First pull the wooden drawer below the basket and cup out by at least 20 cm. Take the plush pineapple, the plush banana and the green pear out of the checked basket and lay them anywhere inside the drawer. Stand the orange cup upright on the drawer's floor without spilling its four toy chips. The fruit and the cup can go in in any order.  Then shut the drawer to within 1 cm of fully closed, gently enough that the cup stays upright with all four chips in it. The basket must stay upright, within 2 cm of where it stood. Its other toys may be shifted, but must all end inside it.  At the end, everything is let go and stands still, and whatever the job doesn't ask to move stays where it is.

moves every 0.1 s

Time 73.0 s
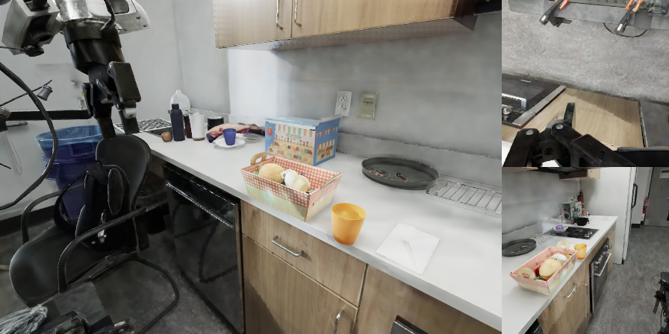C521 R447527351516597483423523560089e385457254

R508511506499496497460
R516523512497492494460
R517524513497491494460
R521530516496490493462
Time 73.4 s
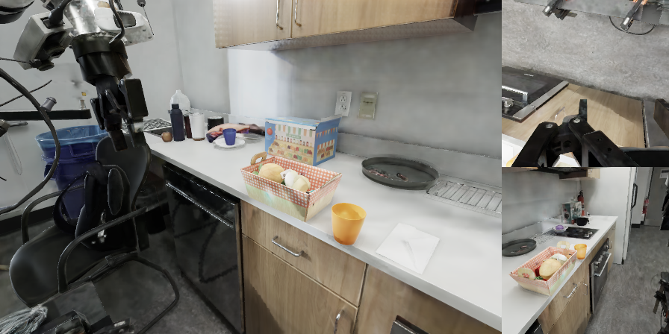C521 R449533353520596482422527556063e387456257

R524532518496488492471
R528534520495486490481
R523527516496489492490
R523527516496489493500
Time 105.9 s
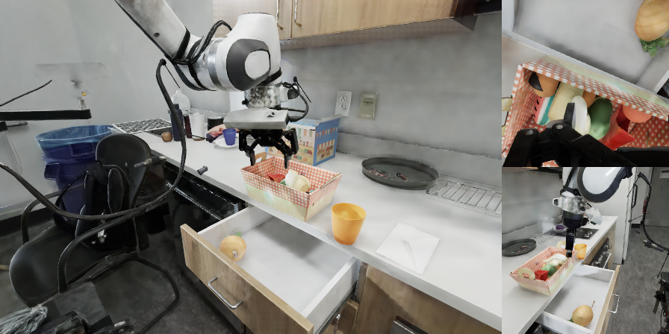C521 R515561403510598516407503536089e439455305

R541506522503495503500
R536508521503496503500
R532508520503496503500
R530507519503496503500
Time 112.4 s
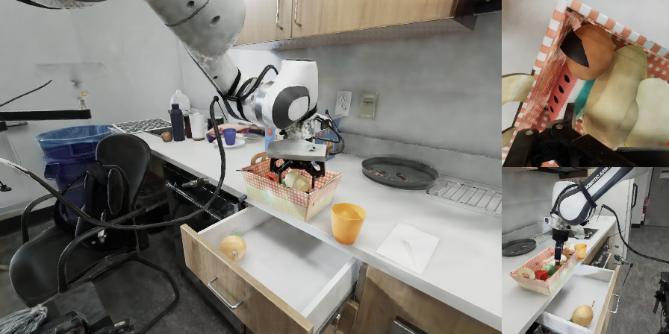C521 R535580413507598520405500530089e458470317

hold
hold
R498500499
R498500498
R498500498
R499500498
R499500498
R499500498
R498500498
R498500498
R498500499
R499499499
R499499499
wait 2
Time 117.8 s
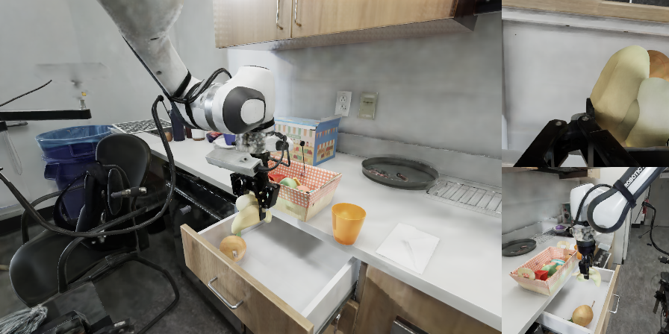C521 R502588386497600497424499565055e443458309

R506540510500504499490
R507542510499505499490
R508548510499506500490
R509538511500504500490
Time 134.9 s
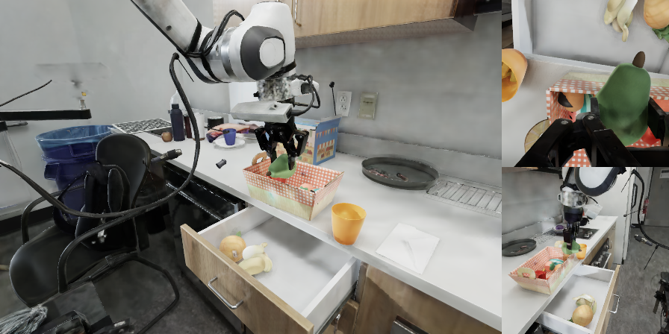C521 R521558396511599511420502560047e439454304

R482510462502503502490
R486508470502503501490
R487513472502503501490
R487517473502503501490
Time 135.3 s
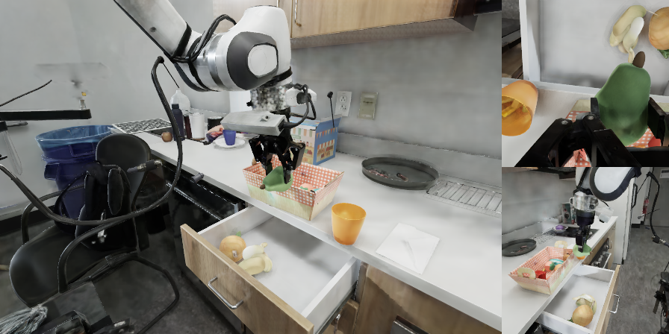C521 R518562385510599510422502563047e435452300

R486523471502504502490
R489519478502504502490
R491523482502504501490
R493528486502505501490
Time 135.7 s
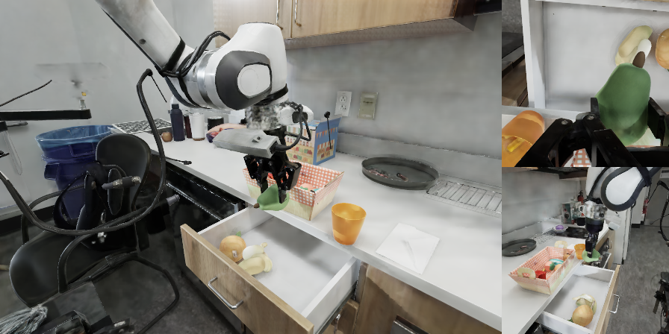C521 R514570376509599508425502566047e433451298

R493534486502506501490
R496528490502505501490
R499533495502505501490
R501537499502505501490
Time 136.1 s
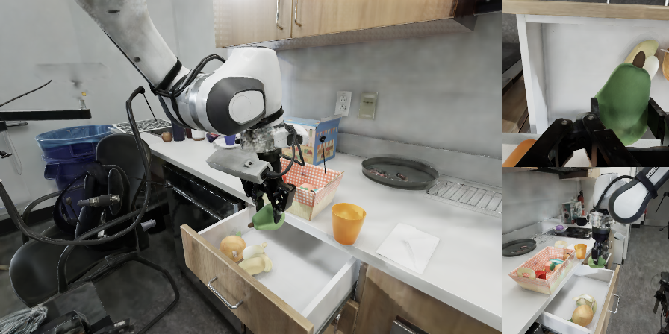C521 R511580371509599508427501569047e434451298

R503545501501506501490
R504538502501505501490
R506541505500504500490
R508542507500504500490
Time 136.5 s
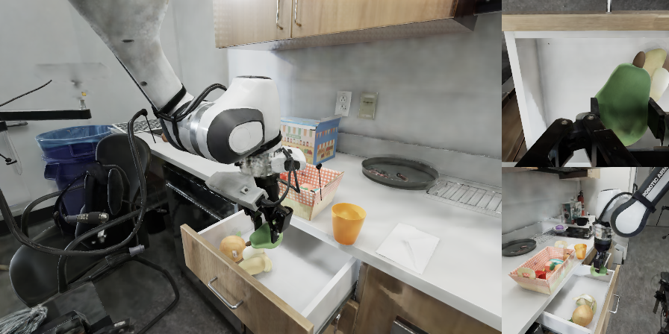C521 R510591369508599507430500572047e440454301

R508547508500505500490
R507540509500504500490
R507542510
R508544511
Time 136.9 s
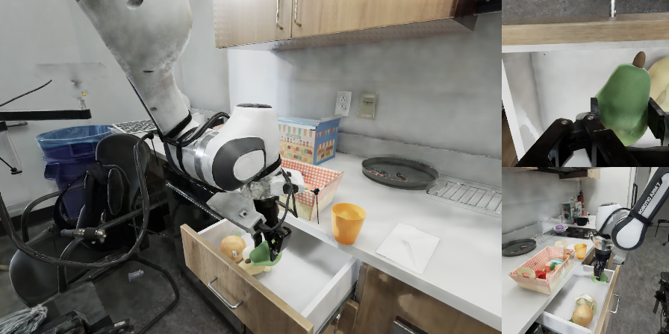C521 R510603368507600506432500574047e447458306

R509546512
R510541512
R511538512
R511534513
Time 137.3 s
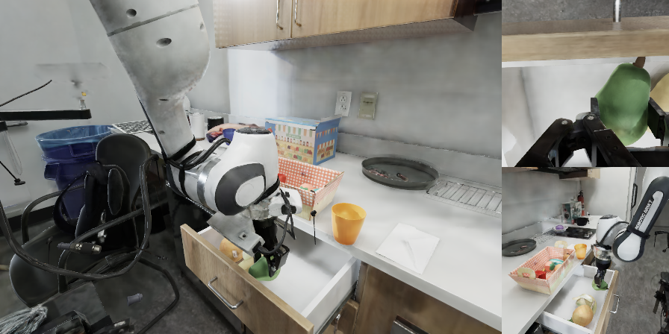C521 R509614368507600506433500574047e453463311

R512530513
R511527513
R511523512
R511520512
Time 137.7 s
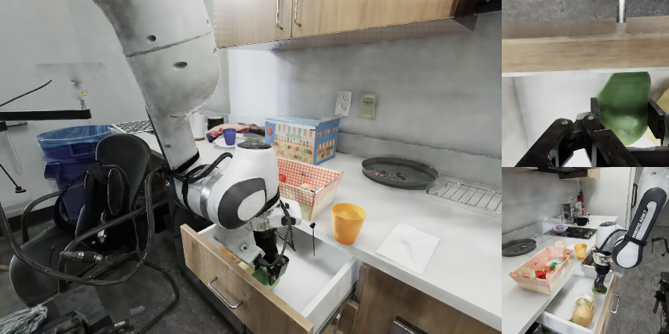C521 R509621368507600506433500574047e456467314

R511517511
R511516511
R510516511
R510516511
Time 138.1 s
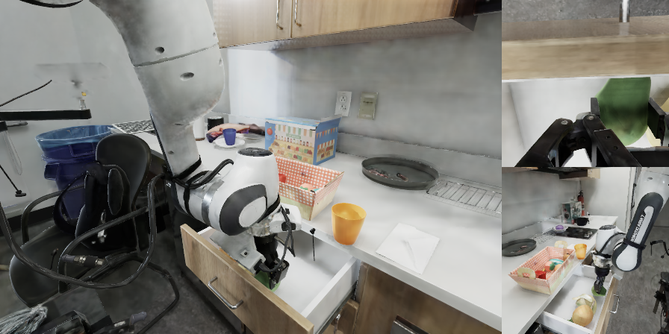C521 R509624368507600506433500574047e458469316

R510514511
R510511510
R510508510
R510506510
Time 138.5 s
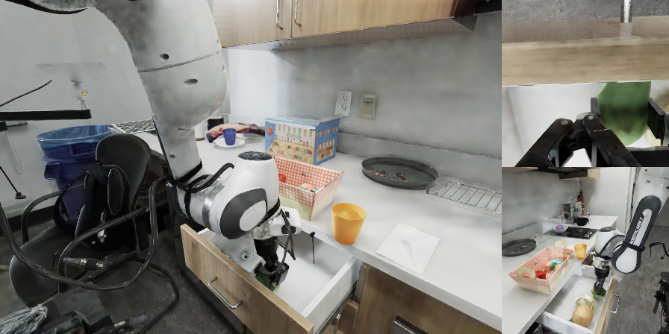C521 R510626368507600506433500574047e459470317

R510506510
R510506510
R508506509
R505505506
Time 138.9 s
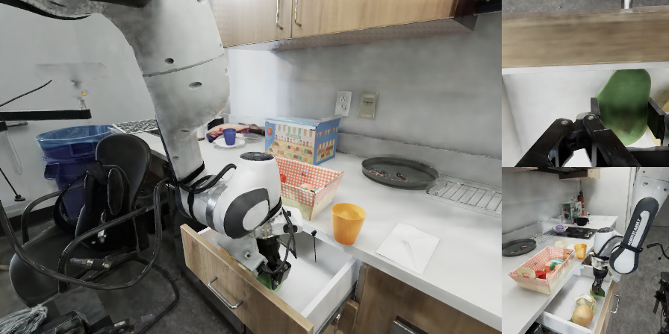C521 R511627371508600506433500574047e460472318

R503503503
hold
hold
R499498499
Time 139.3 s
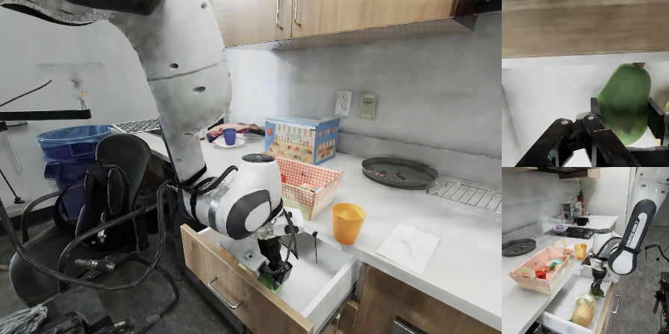C521 R512628371508599506433501574047e460473319

R499498499
R499498499
R499498499
R499498499
R499498499
R499498499
R499498499
R499498499
R499498499
R499498499
R498498499
R498499498
R498499498
R498500498
hold
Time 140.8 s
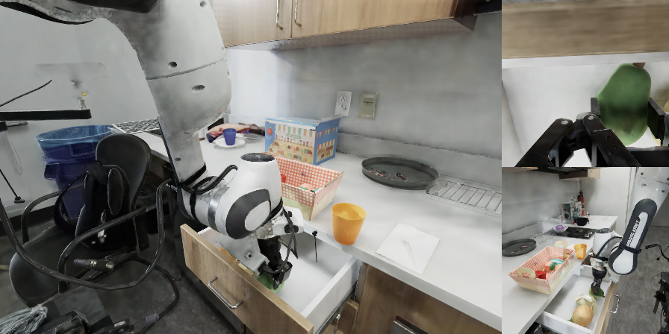C521 R512627371508599506433501574047e460472319

hold
hold
hold
hold
R500500500500500500540
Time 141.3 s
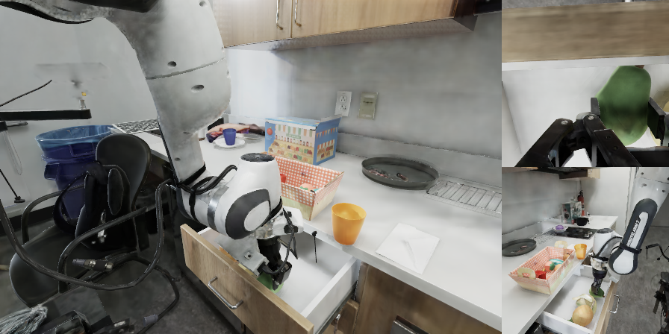C521 R512627371508599506433501574047e460472319

R500499500500500500540
R500485500500500500540
R500472500500500500534
R500456499500499501526
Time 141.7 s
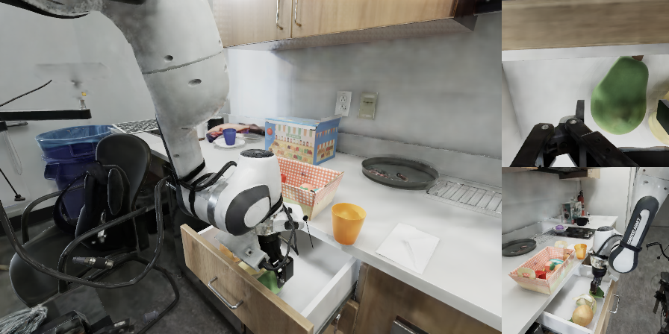C521 R513624372509599507433501574076e458470317

R499445498499497502517
R501434496498493502508
R502428494498488503500
R503425493498486503500
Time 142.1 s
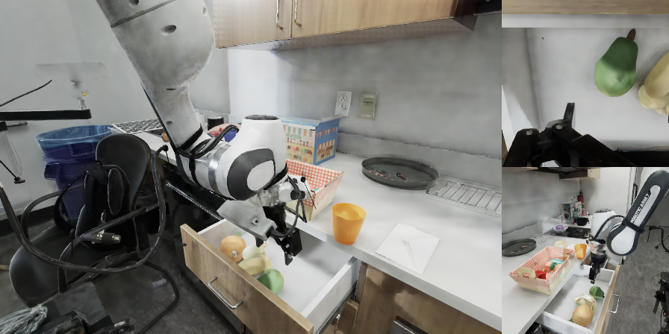C521 R515605371509599506428502570089e450461309

R503424493498484504500
R507426496497483504500
R513428499498482504500
R525433504498480504500
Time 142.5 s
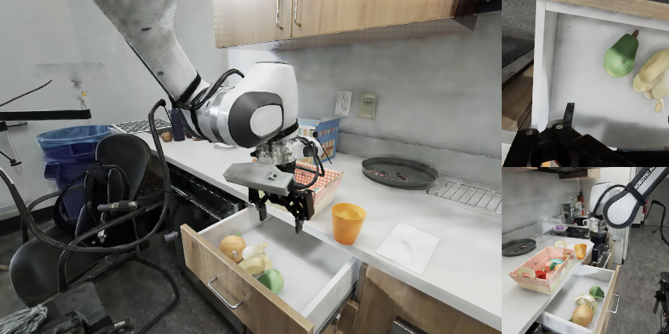C521 R519582369507600504418504557089e441454300

R535439507498479505500
R541454510499481505500
R543468513499483505500
R544479515500484506500
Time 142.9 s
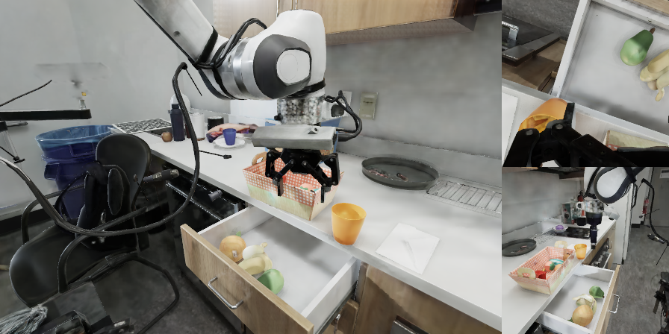C521 R529567368507600502410505543089e439453298

R547491517500485506500
R551497518500486506500
R551501518499487506500
R541504516499489505500
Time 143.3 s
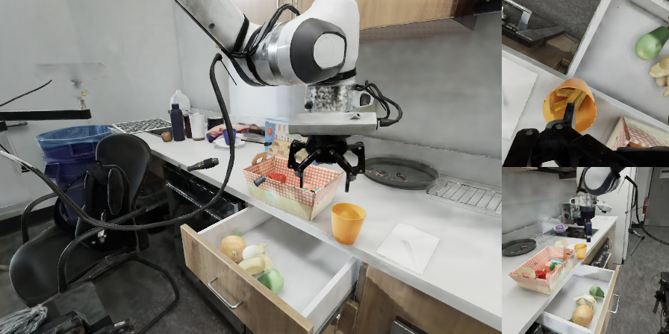C521 R542562370504600501405503531089e448457301

R537505515499491504500
R533506513499492503500
R530505512500492503500
R527505511500493503500
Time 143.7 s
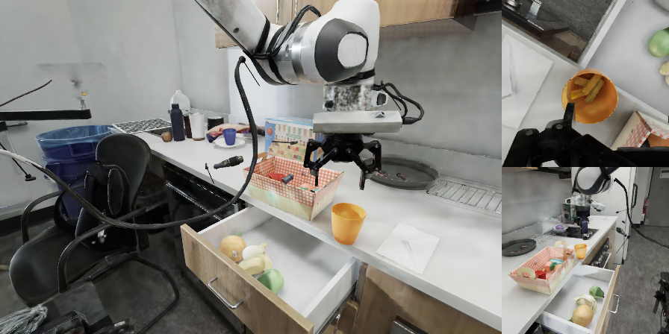C521 R549562371503600500403503526089e454461304

R523505509500494503500
R520505509500494503500
R518505508499495503500
R517505508499495503500
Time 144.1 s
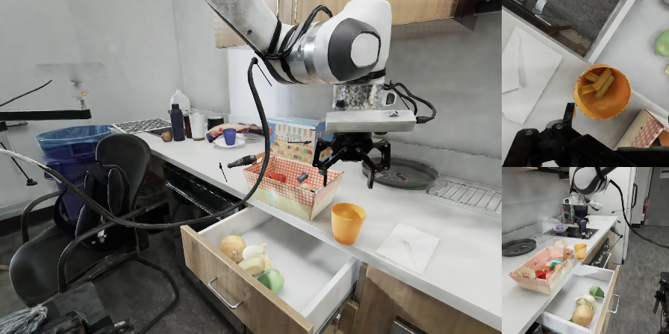C521 R554562372502600500402502522089e458464305

R516505508500495502500
R516505508500495502500
R513506507500496502500
R510506506500496503500
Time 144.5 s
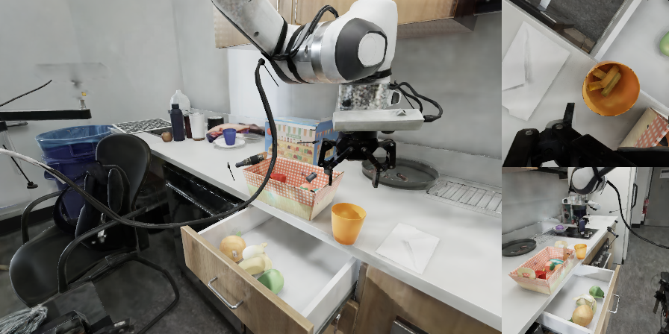C521 R557562373502600500402502520089e460466306

R507506506500497503500
R506505506500497503500
R505505506500497502500
R505505506500497502500
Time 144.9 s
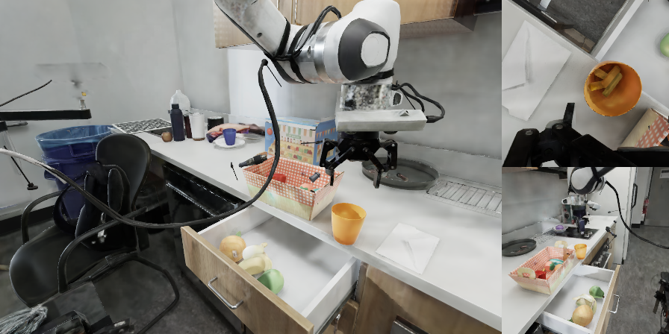C521 R558563373501600499402501519089e462467306

R504504506
R503503506
R501501505
R499499504
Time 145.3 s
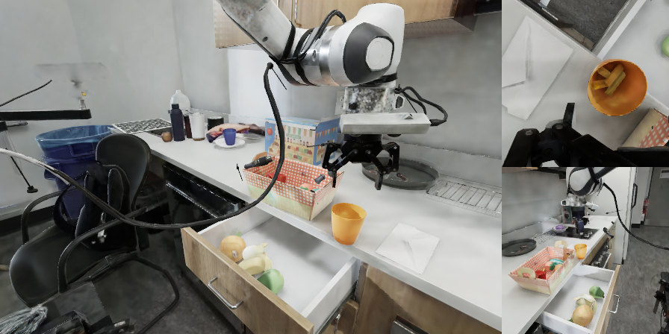C521 R559564374500600499402500517089e463469307

R498498503
R497498501
R498499500
R498500499
R498500499
R498500499
R498500499
R498500499
R498500499
R498500499
R498500499
R498500499
R498500498
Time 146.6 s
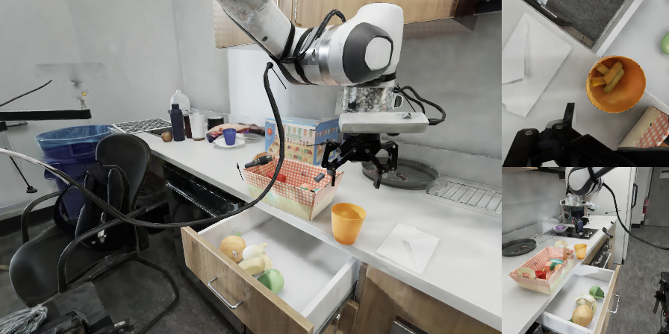C521 R559564375500600500401500517089e464469308

R499500498
hold
hold
hold
hold
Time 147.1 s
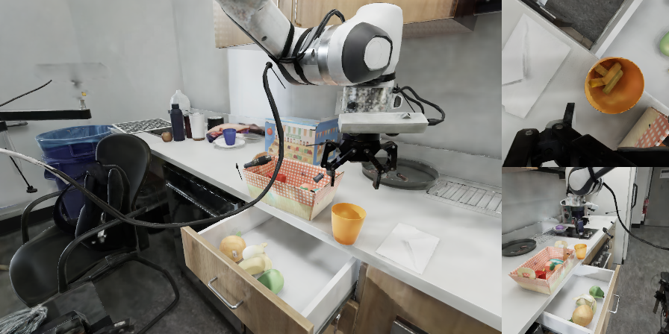C521 R559564374500600499401500517089e463469307

hold
hold
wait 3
R501512501
R500524501
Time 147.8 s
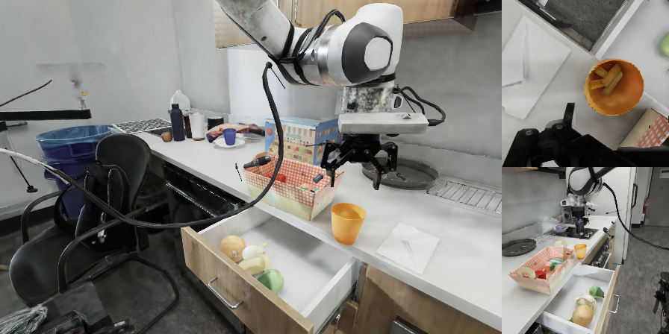C521 R558565374500600499402500517089e463469307

R501534501
R502537501
R503535502
R504525503
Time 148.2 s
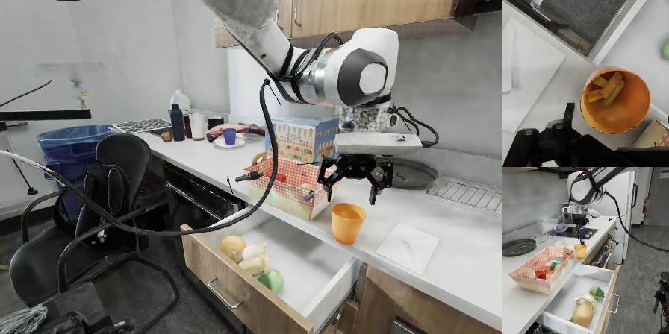C521 R557574373499600499402499517089e464470308

R505521503
R505517504
R505517503
R505516503
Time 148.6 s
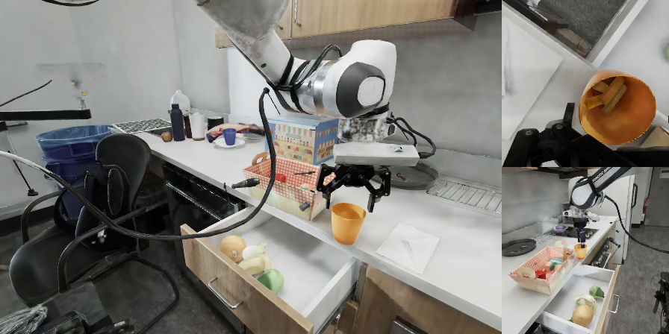C521 R557578373499600500402499517089e465471308

R506516503
R506515504
R506515504
R506515504
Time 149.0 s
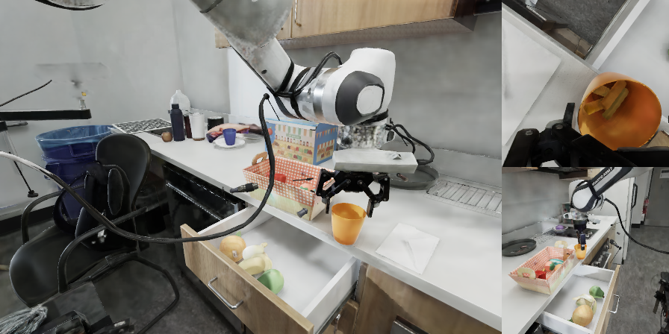C521 R557581373499600500402499517089e466472308

R506512503
R506509503
R506506503
R506505503
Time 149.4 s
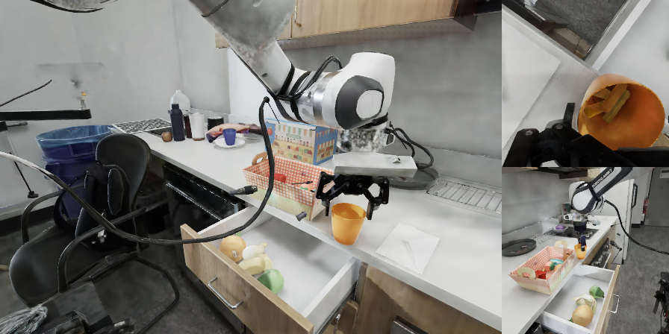C521 R557582373499600500402499518089e467472309

R506505503
R505505503
R504504502
R504502502
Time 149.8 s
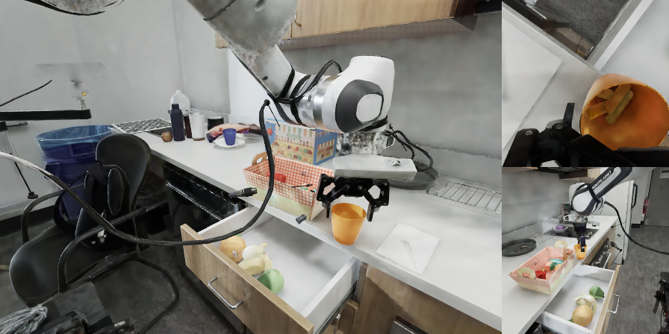C521 R558584373499600500402499517089e467473309

R503500502
R503498503
R502498503
R501499502
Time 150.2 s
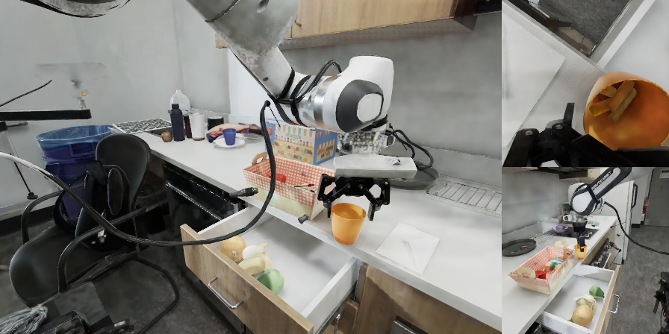C521 R559584374500600500402500517089e467473309

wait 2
R498500498
R498500498
R498499498
R498499498
R498499498
R498499498
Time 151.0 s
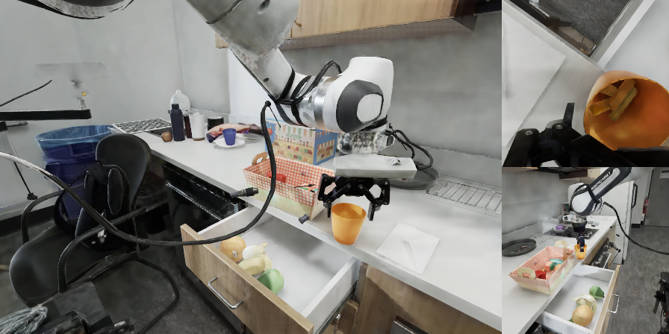C521 R559584374500600500402500517089e468474309

hold
hold
hold
hold
R500499500500500500460
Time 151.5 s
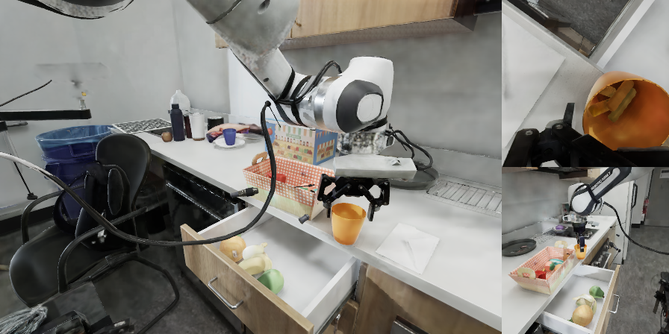C521 R558584374500600500402500517088e468474309

R500499500500500500460
R500499500500500500460
R500499500500500500460
R500499500500500500460
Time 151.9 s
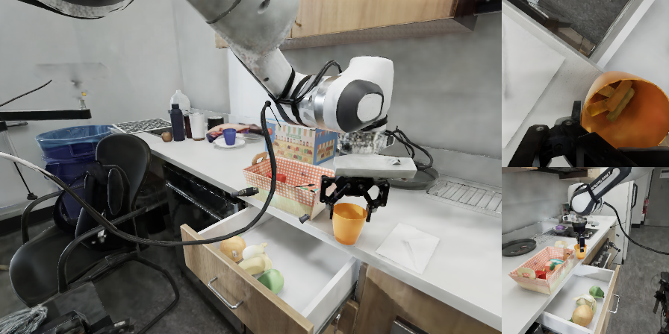C521 R558584374500600499402500517078e468474309

R500499500500500500460
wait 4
R497488499
R495476499
R481474496500505500490
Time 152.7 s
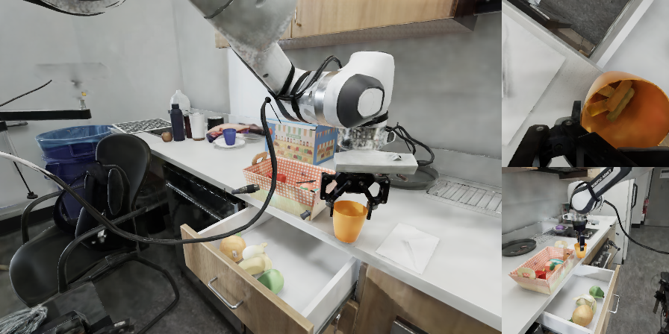C521 R558582374500600499402500517078e467473309

R467478494501511500490
R464487494501511500490
R455497492501512501490
R450503491502514500490
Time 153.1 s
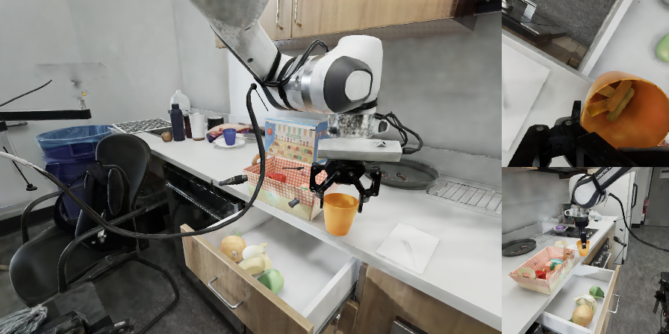C521 R550576371500600497404500529078e460466307

R453506492503514500490
R454516492503517499490
R457524492503520499490
R464525493503518499490
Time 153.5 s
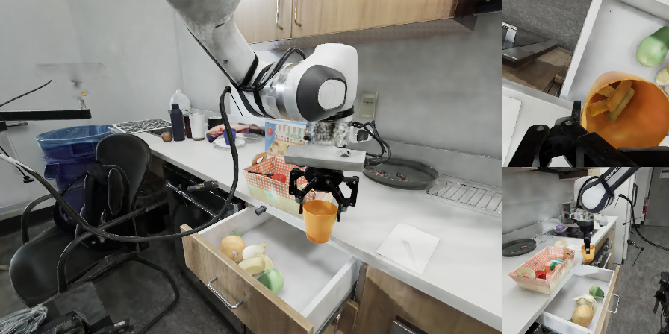C521 R539580369499600497410500544078e455462305

R473533494503517499490
R482539496504517498490
R488542498504517498490
R492547500503512499490
